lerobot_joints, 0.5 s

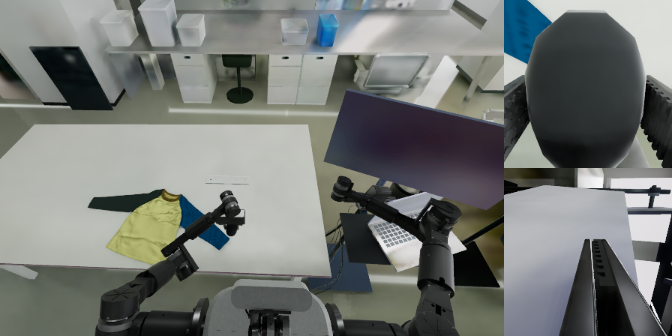R joints -11 61 3 -80 12 132 18, 569 -588 369, 11 -97 -21, 3 -21 98, 0. L joints -125 -94 142 -97 -29 120 -64, 496 168 185, 0 0 -100, 1 -100 0, 60. Camera -71 23 1336, 64 4 -77, 4 -100 -1
{"right_j1.pos": -11.4, "right_j2.pos": 61.1, "right_j3.pos": 2.8, "right_j4.pos": -80.5, "right_j5.pos": 11.7, "right_j6.pos": 132.3, "right_j7.pos": 17.5, "right_grip.pos": 0, "left_j1.pos": -125.0, "left_j2.pos": -94.1, "left_j3.pos": 142.3, "left_j4.pos": -97.4, "left_j5.pos": -28.9, "left_j6.pos": 119.9, "left_j7.pos": -63.6, "left_grip.pos": 74}

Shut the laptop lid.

{"right_j1.pos": -11.4, "right_j2.pos": 59.5, "right_j3.pos": 2.6, "right_j4.pos": -83.3, "right_j5.pos": 12.4, "right_j6.pos": 133.6, "right_j7.pos": 18.2, "right_grip.pos": 0, "left_j1.pos": -125.0, "left_j2.pos": -94.3, "left_j3.pos": 142.6, "left_j4.pos": -97.4, "left_j5.pos": -28.8, "left_j6.pos": 119.7, "left_j7.pos": -63.5, "left_grip.pos": 68}
